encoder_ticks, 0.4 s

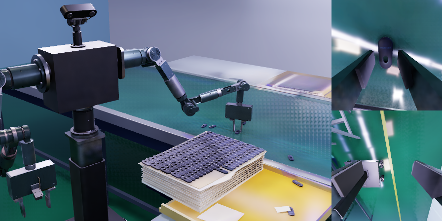R joints -70 73 101 -112 17 133 -4, 481 -423 140, 2 0 -100, -1 -100 0, 80. L joints -107 -63 35 -74 -1 106 -61, 278 874 23, 0 -1 -100, 87 50 0, 36. Torso joints 112. Base. Camera 1656 -807 919, -73 60 -34, 63 77 0
1252,2877,3192,779,2238,3558,2005,80,835,1336,2441,1206,2034,3254,1358,36,112,0,0,2048

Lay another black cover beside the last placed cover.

1252,2877,3192,779,2238,3558,2005,80,835,1336,2441,1212,2034,3246,1358,35,112,0,0,2048
